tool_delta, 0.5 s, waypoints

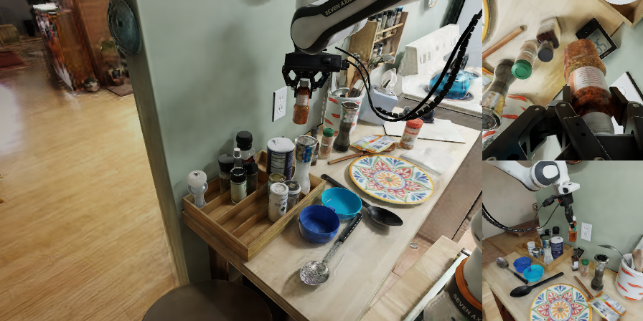R 190 356 861, 6 96 26, -98 1 20, 43. Camera 634, -1 58 82, 100 1 0

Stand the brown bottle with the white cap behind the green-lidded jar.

R402461550490501468461
